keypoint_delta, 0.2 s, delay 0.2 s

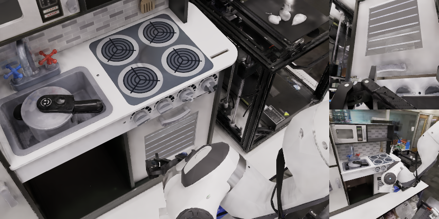R 26 910 516, -8 64 76, -99 0 -11, 87. Camera 1344, 0 81 59, 100 0 0

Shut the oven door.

done
